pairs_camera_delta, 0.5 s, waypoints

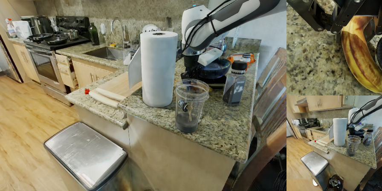R 241 -47 755, 16 84 52, 75 -45 49, 43. Camera 378, -2 -85 -52

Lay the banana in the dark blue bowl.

position x=+0 y=+0 z=-2 rotation rx=+0.0 ry=-0.1 rz=+0.0 grip=-10
